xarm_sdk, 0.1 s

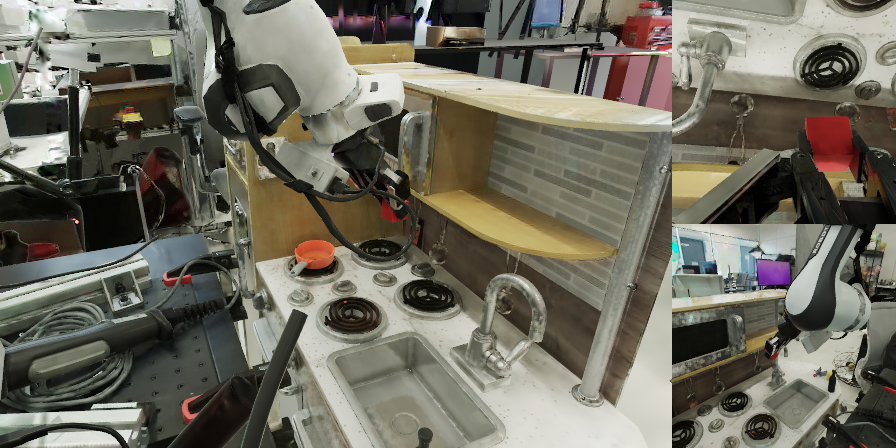R 601 107 255, 53 12 -84, -23 97 0, 30. Camera 295 -485 534, 31 85 -42, 94 -34 0
arm.set_servo_cartesian([600.9, 107.2, 254.7, -179.7, 33.3, -166.6])
arm.set_gripper_position(287)

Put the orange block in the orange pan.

arm.set_servo_cartesian([597.7, 143.4, 232.7, -179.4, 33.5, -161.0])
arm.set_gripper_position(4)
